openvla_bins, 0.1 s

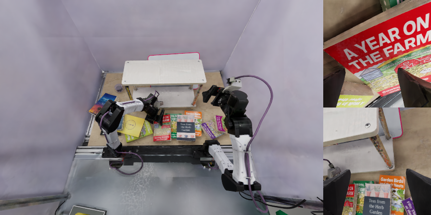R 273 -74 716, -10 -68 72, 96 11 24, 88. L -35 114 991, 48 49 73, 80 10 -59, 84. Camera 952, -1 -49 -87

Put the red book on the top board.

128 128 128 128 128 128 255 131 129 127 128 133 122 230
